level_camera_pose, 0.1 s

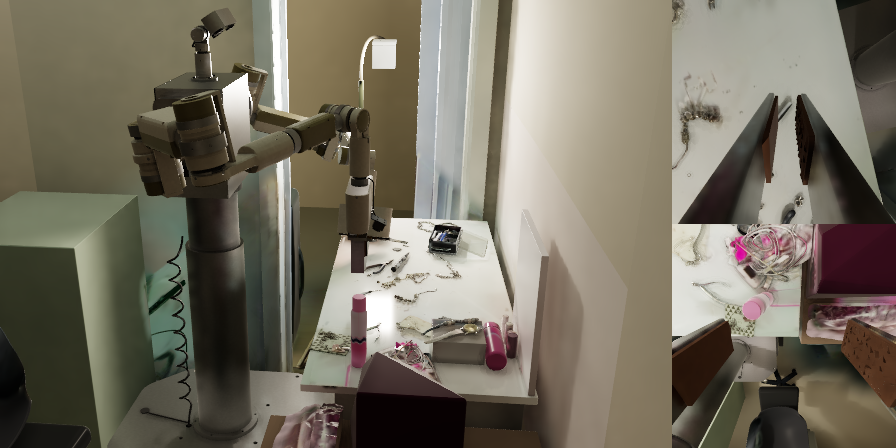R 50 597 1419, 1 100 0, -11 0 -99, 83. L 67 798 1848, -10 93 -35, -92 4 38, 12. Camera 890, 0 34 94, 100 0 0
R512649605501600500489500401083 L517699712490593465408504538012

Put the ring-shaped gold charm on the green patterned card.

R512649605501600500489500401084 L522699727486593467410502544012
